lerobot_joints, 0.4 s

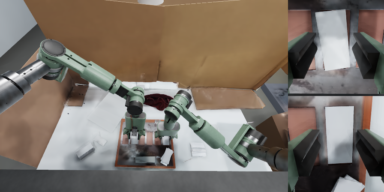R joints 127 -97 -122 -91 14 115 55, 403 -123 36, 13 -7 -99, -4 -100 6, 43. L joints 3 95 26 -79 -101 57 88, 404 54 34, -15 8 -98, 3 100 8, 42. Torso joints 650. Base. Head 0 52. Camera 106 -1 783, 62 0 -78, 1 -100 0
{"right_j1.pos": 126.9, "right_j2.pos": -96.8, "right_j3.pos": -121.9, "right_j4.pos": -91.2, "right_j5.pos": 14.5, "right_j6.pos": 115.1, "right_j7.pos": 55.4, "right_grip.pos": 57, "left_j1.pos": 3.1, "left_j2.pos": 95.3, "left_j3.pos": 26.4, "left_j4.pos": -79.5, "left_j5.pos": -101.1, "left_j6.pos": 56.8, "left_j7.pos": 87.7, "left_grip.pos": 56, "t1.pos": 650.3, "forward.pos": 0.0, "left.pos": 0.0, "turn_left.pos": 0.0, "pan.pos": 0.0, "tilt.pos": 51.5}

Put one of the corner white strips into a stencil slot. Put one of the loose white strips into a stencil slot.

{"right_j1.pos": 126.9, "right_j2.pos": -96.8, "right_j3.pos": -121.9, "right_j4.pos": -91.2, "right_j5.pos": 14.5, "right_j6.pos": 115.2, "right_j7.pos": 55.4, "right_grip.pos": 59, "left_j1.pos": 0.5, "left_j2.pos": 94.8, "left_j3.pos": 29.8, "left_j4.pos": -88.1, "left_j5.pos": -92.0, "left_j6.pos": 51.7, "left_j7.pos": 70.8, "left_grip.pos": 58, "t1.pos": 650.3, "forward.pos": 0.0, "left.pos": 0.0, "turn_left.pos": 0.0, "pan.pos": 0.0, "tilt.pos": 51.4}
